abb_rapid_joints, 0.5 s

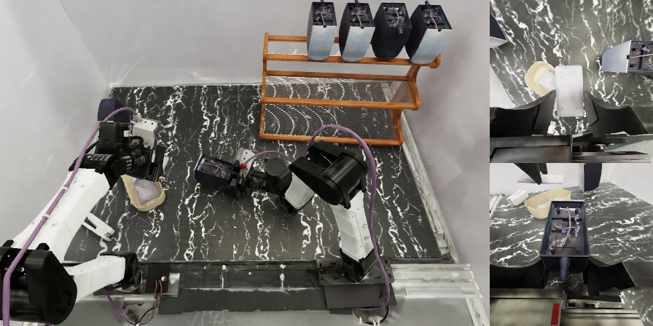R joints 41 120 34 79 -29 -3, 287 48 48, 34 93 -11, 94 -35 -1, 61. L joints -7 68 48 -32 7 12, 291 256 130, 60 -19 -78, -34 -94 -3, 59. Camera -139 -20 849, 51 0 -86, -4 -100 -2
T_ROB_R: MoveAbsJ [40.6,120.2,34.3,78.7,-28.6,-2.7], vmax, fine, tool0;
T_ROB_R: g_MoveTo 60.6;
T_ROB_L: MoveAbsJ [-6.6,67.9,48.1,-32.4,6.9,11.9], vmax, fine, tool0;
T_ROB_L: g_MoveTo 59.1;

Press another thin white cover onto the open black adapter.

T_ROB_R: MoveAbsJ [40.6,119.8,34.4,77.0,-28.7,-2.7], vmax, fine, tool0;
T_ROB_R: g_MoveTo 40.3;
T_ROB_L: MoveAbsJ [-8.9,80.5,65.8,-51.1,31.4,52.9], vmax, fine, tool0;
T_ROB_L: g_MoveTo 40.0;
